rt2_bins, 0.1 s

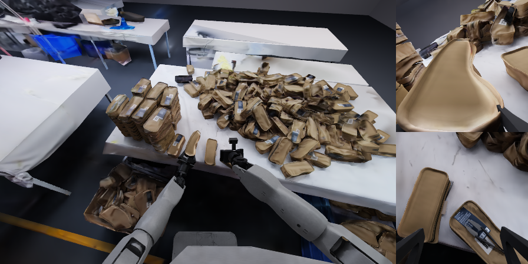R 566 -127 178, 72 3 -69, 4 -100 0, 83. L 606 116 96, 96 -27 0, -25 -87 -43, 63. Base. Camera 161 59 926, 60 0 -80, 1 -100 0

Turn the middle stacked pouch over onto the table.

0 128 128 128 128 128 128 17 124 122 125 146 125 123 193 128 128 128
